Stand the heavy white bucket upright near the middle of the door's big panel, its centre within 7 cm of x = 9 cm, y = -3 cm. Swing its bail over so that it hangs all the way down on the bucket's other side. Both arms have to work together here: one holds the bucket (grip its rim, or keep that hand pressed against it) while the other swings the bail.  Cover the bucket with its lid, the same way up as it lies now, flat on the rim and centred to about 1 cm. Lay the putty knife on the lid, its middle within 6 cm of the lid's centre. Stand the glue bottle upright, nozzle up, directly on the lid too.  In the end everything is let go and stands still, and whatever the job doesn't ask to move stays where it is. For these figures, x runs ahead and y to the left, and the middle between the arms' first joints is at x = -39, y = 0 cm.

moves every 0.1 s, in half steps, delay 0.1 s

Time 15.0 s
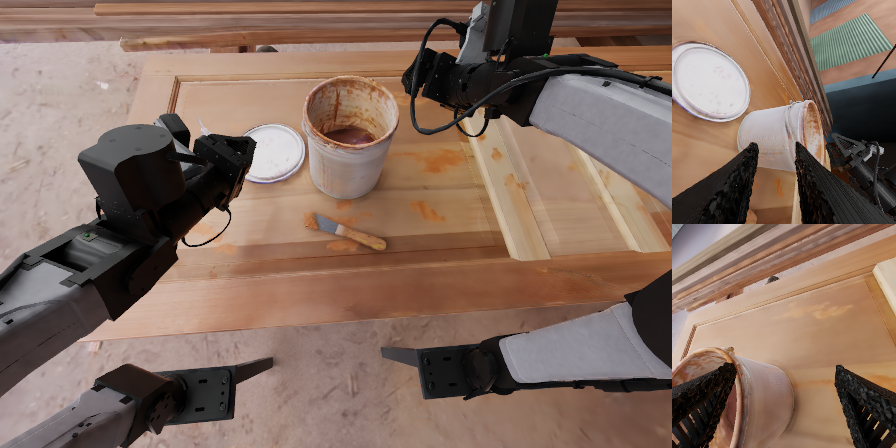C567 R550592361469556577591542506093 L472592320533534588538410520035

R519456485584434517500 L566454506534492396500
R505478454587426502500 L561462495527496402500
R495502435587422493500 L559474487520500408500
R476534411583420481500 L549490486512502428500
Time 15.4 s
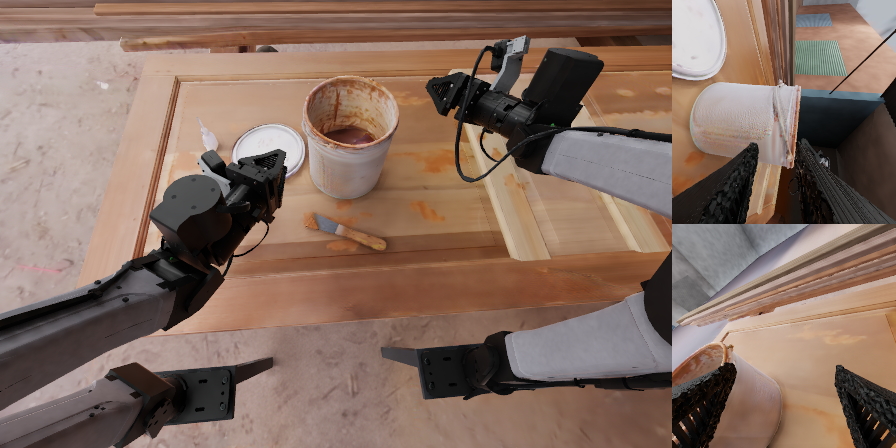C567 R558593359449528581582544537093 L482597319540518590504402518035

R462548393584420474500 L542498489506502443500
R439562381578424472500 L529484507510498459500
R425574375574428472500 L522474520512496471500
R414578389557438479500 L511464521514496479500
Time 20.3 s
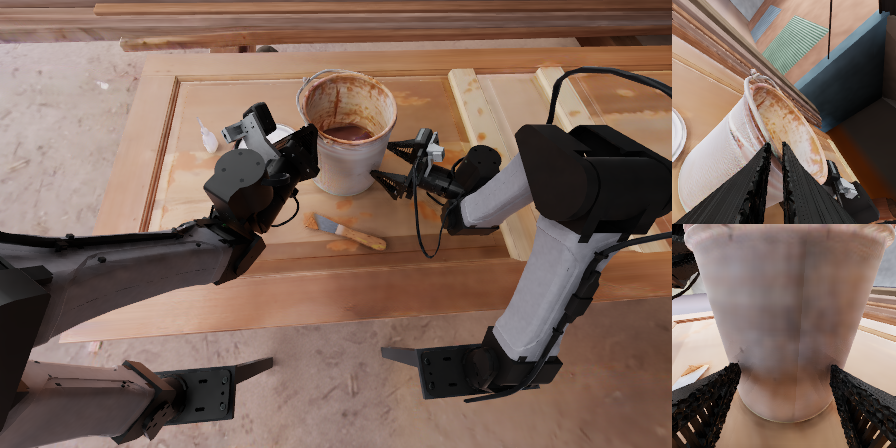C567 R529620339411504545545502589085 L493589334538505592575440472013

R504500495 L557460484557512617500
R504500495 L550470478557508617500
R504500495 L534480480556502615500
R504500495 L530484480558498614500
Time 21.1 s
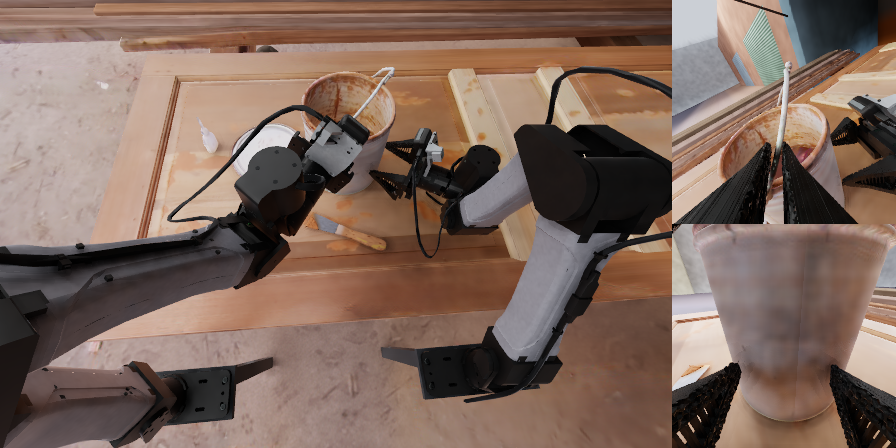C567 R529620339411504544544501590084 L508585329545502589579546459013

R503500496 L500518466556494602508
L488530461550494596508
L469556446531494576514
L457566435514494556510
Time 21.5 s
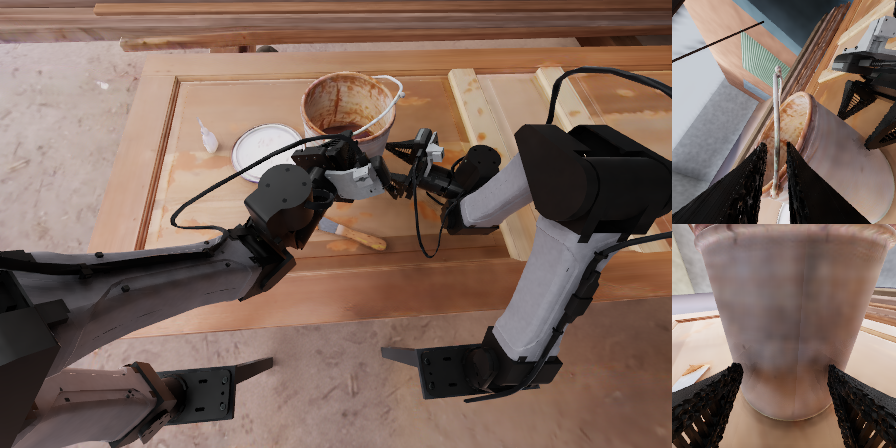C567 R529620339410504544544501590080 L510588325545503589546585474022

L425570443483486520506
L396558457464474487500
R502498504500502500495 L361552494444452455500
R502496504500502500495 L334572520428434436500
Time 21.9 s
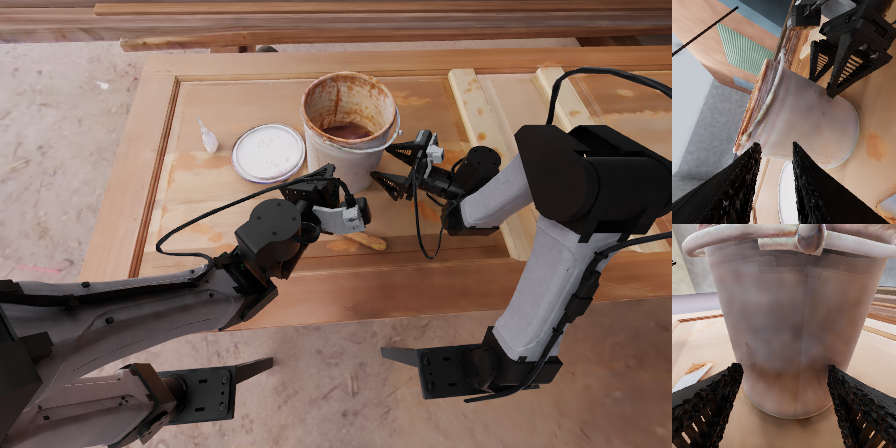C567 R529620338410505544544502590079 L501599317540516590535588469030

R502496504 L325594549419418427500
L332604559418410421500
L348590571426404415500
L357580580434398413500
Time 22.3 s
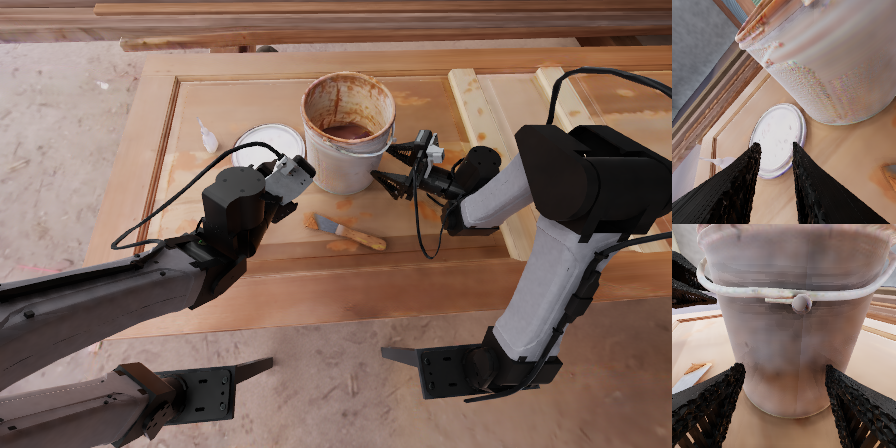C567 R529620338410505544544502590076 L475609327512539591575557466030

L357576580445400416500
L360572574452404421500
L384568554466422436500
L409566541476438450500
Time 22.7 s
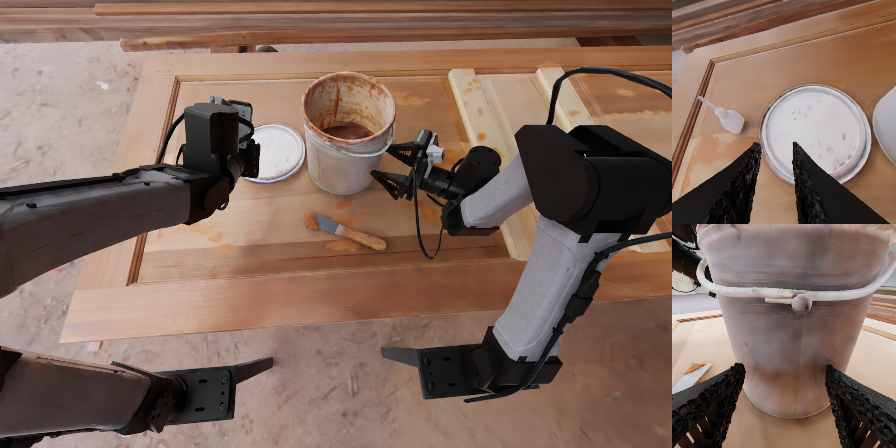C567 R529620338410505544544502590076 L451615345486558580598517504030

L450572513481464467500
L478572500483480480500
L497552490486492487500
L501530493491496491500
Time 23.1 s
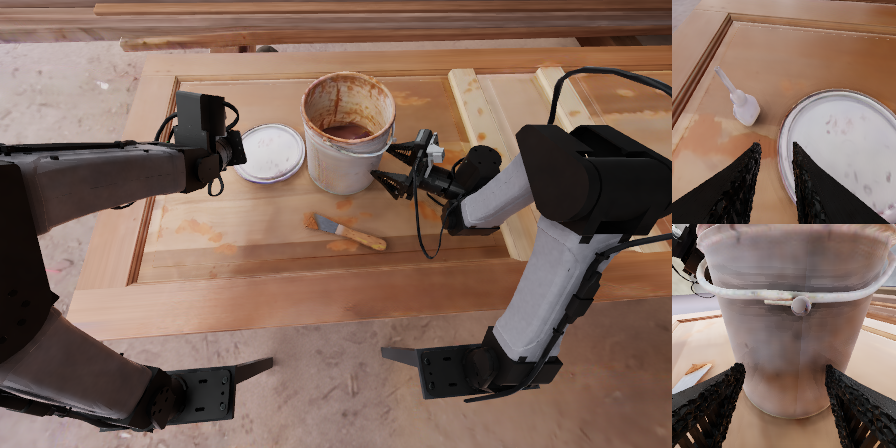C567 R529620338410505544544502590076 L441625349480568571597503524030

L500512496495498494500
L499506498
L497508495
L496512493
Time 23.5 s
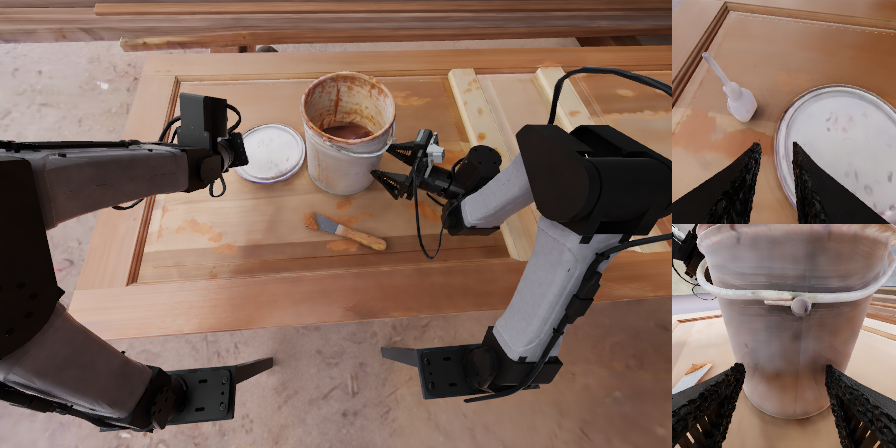C567 R529620338410505544544502590076 L442625349481569570597502525030

L496510493
L500508496
L501506497
L501504497
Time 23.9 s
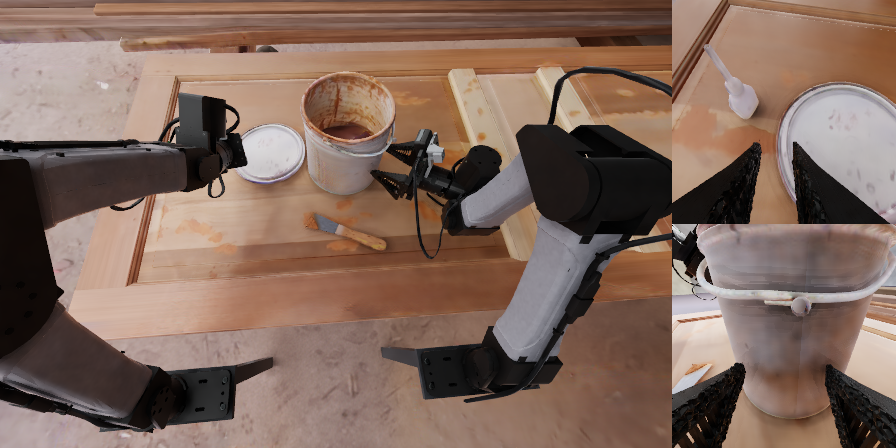C567 R529620338410505544544502590076 L441626349481570569597501525030

hold
hold
hold
R514502488500496500518 L503506510507500501500
R530504475500494500518 L505512518513500500500
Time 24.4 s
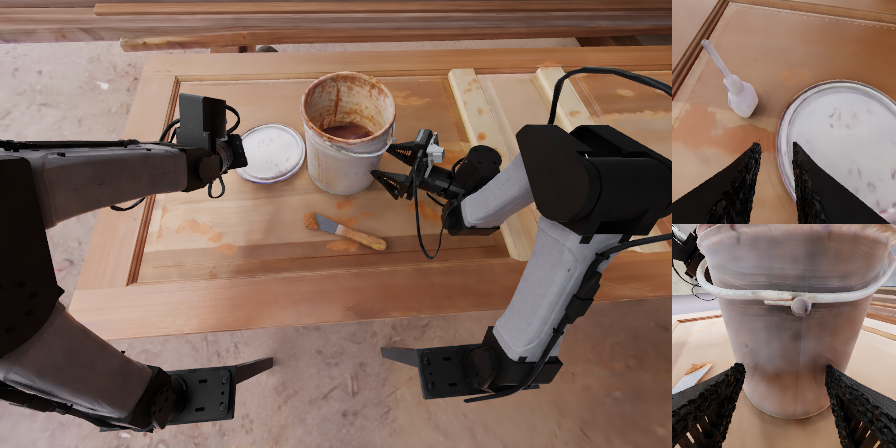C567 R529620338410505544544502590083 L441627349481570569597501525030

R554516469488502499466 L502534517511502499500
R572526469478510498460 L502550512506502499500
R551530464465516494477 L499554507
R527536456454518490500 L495550507500500500500
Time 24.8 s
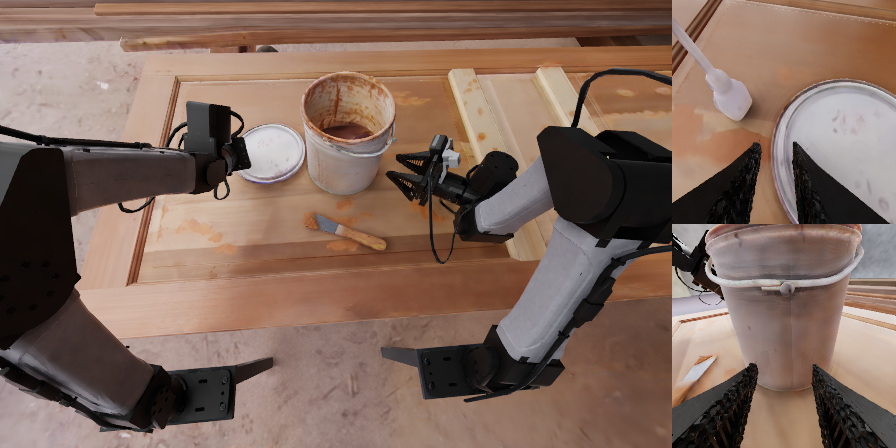C567 R538621335413508548548508587052 L442632351482569570597500525030

R500542439447516485500 L495534507
R489550431443516478500 L496522509501500502500
R479558421445512468500 L497514508
R475560414445506461500 L497518506
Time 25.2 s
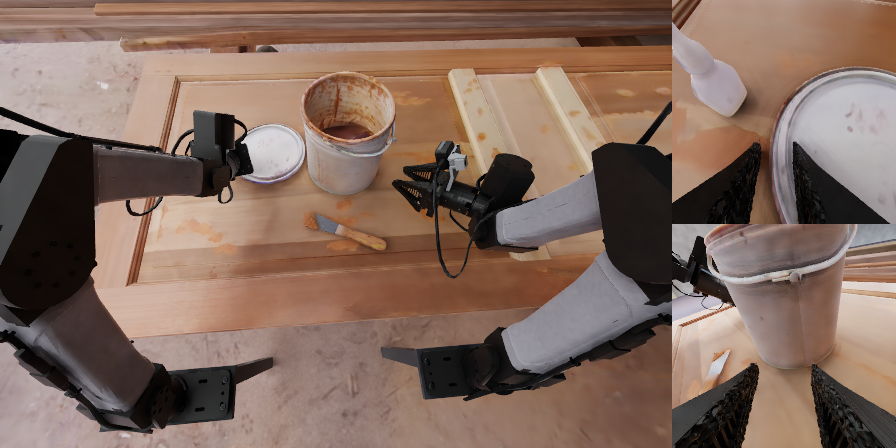C567 R538621326418526552557522579051 L442637352482570569597500526030

R473558406452498453500 L496518502
R473558397456492446500 L497518499
R469546390467482441500 L496518497
R467532391475472436500 L495518496
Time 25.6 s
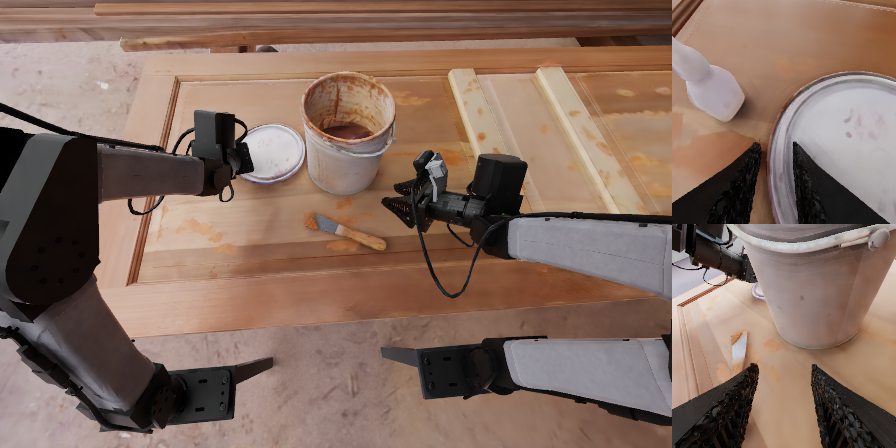C567 R533622315424547545559520578051 L442637353482569570597500526030

R469510410491468439500 L497518495496500502470
R469488433504466444500 L497518495496500502470
R473496453509470457500 L496518493495500503489
R474508464507474467500 L497520490495500503500
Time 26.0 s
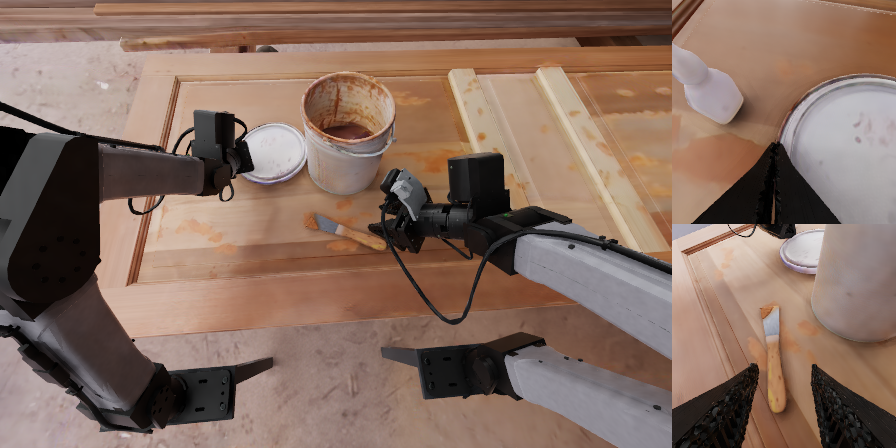C567 R524619301433568531546504589051 L442637354482568571597499526003

R487534475500484475500 L497518490495500503500
R492542484495490482500 L497518490
R497534495496496488500 L487512475487492505498
R499530498494496492500 L476504458478484505498
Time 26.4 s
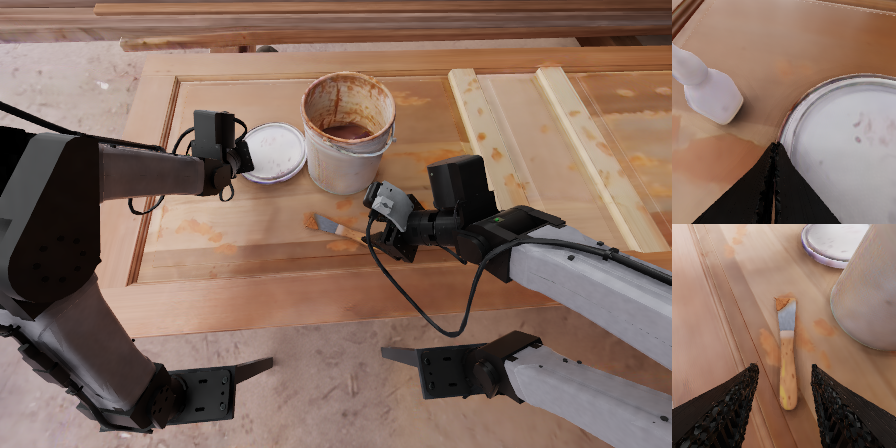C567 R522622297438573528540499592051 L442637354482568571597499526003

R499522498495498496500 L477478469477468508498
R499520498495496496500 L479450482478456509498
R499518498 L487416505483446511498
R499518498 L498390530492442511498
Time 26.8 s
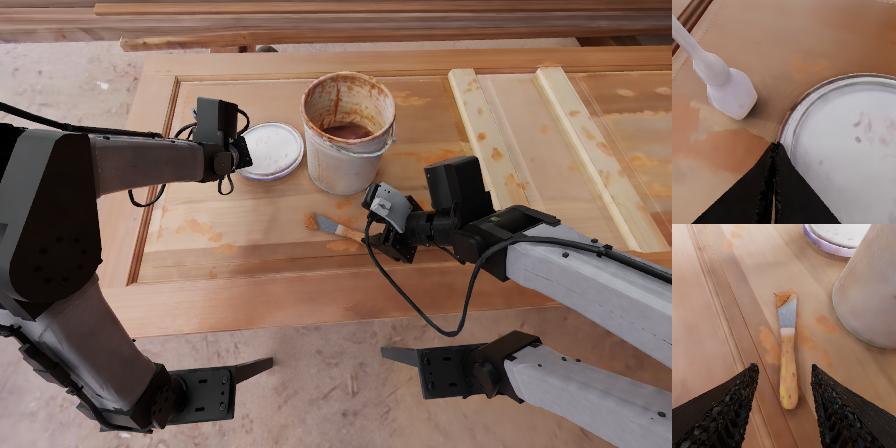C567 R522623297439574527540499592051 L440634353473574562593503537003

R497514499 L498370539499448512498
R498506501 L487364527501452511498
L474348511503466510498
R497498504 L470332507506478508498
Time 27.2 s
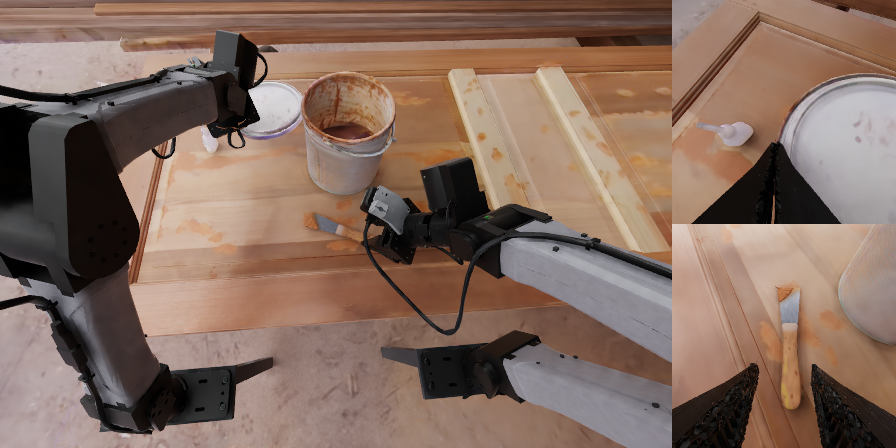C567 R522625297440576525539501592051 L442613366459572556583503556003

R497498504 L477322483508498507498
R497496504 L488318464512514505498
R497496504 L524340426508530507498
R497494504 L563328406514544504498
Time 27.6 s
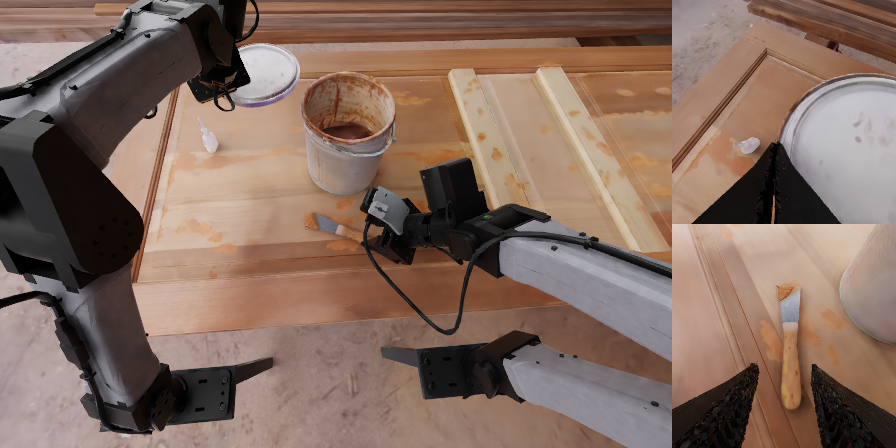C567 R522625297440576525539501592051 L441597367459571557583504555003

R497494504 L616348407519552501498
R497494504 L663382419518556500498
R497494504 L687432442513552500498
R497496504 L686468458510546497498
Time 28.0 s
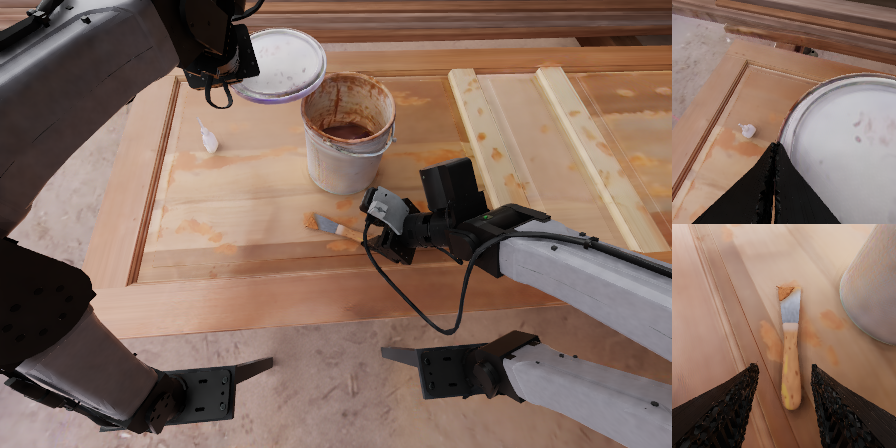C567 R522625297440576525538501592051 L459581355473568568594503534003

R499496503 L652482474509534495498
L627488487508526494498
L583500499506516495498
L551500507507508492498
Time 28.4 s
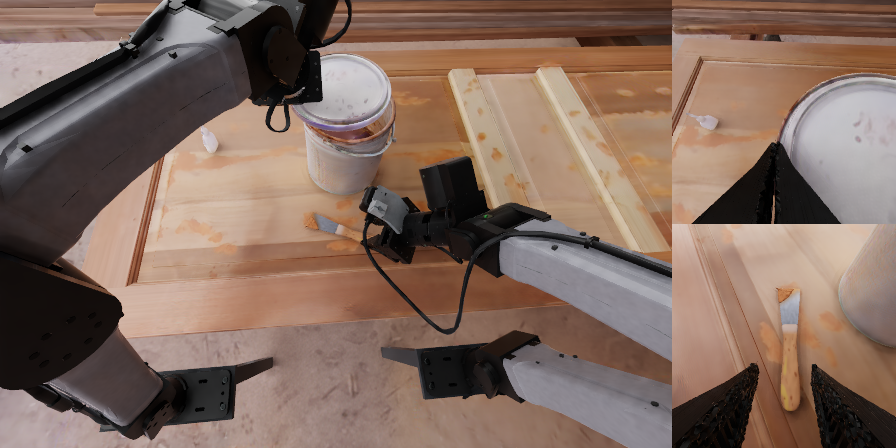C567 R522625297439576525538500592051 L484585349487570570599505514003

L523492506507502492498
L514490506507500492498
L512484505509500491498
L511482503509500491498
